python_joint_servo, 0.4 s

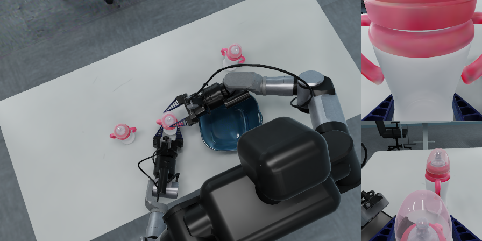R joints -57 -38 70 -81 27 -31 -13, 362 128 183, 1 98 -21, 100 -1 -1, 58. L joints 8 32 -32 -90 16 -17 87, 362 127 41, 84 -50 -22, -51 -86 0, 62. Camera 103 187 1317, 20 -8 -98, -42 -91 -1
right.servo_j([-0.996, -0.665, 1.227, -1.417, 0.465, -0.533, -0.225])
right.gripper.move(0.058)
left.servo_j([0.133, 0.562, -0.558, -1.568, 0.283, -0.294, 1.521])
left.gripper.move(0.062)

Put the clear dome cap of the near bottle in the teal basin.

right.servo_j([-1.064, -0.738, 1.243, -1.538, 0.462, -0.479, -0.142])
right.gripper.move(0.018)
left.gripper.move(0.022)
